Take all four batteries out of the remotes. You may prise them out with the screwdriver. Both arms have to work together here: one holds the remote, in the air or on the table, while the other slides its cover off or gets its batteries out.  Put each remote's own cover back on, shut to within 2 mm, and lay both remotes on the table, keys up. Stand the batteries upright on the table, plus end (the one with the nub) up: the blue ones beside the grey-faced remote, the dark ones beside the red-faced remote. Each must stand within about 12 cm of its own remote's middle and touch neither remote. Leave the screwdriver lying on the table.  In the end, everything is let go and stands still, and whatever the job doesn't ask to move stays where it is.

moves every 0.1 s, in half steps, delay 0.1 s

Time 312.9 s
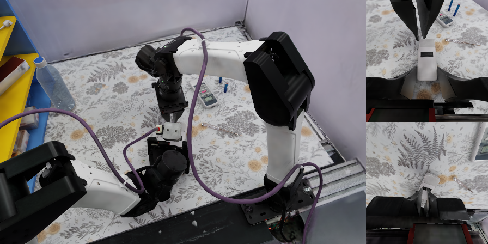C554 R487663368492598519597504525013 L489673349514536592599497486055

R518546492494502490500 L483518494496496507490
R521548488494502490500 L487512495497496505490
R523542489492502490500 L491510494
R523536489492502490500 L493510496
R521530488494502490500 L495508497
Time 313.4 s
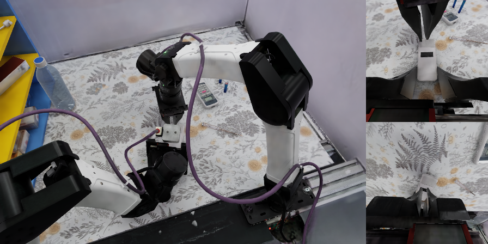C554 R487666368491598519597504525013 L487674349511536593599500488055

R521528488494502490500 L497506497
R521528488494504490500 L497506495
R521524488494504490500 L497506495
R514516491495502493500 L497508497
R509506496 L497506497
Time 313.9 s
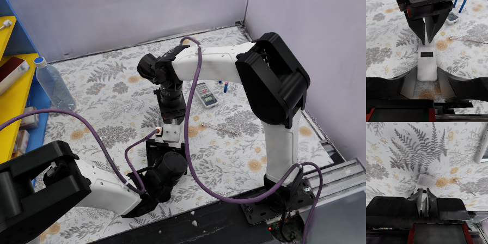C554 R489670367495598517597501525013 L487674349511536593599500489055

R506500499 L497506497
R504498499 L499506496
R504500499 L499506496
L499506496
L497506497
R502506500 L498506498
R502512502 L498504498
R502516502 L500504498
R499520504 L498504498
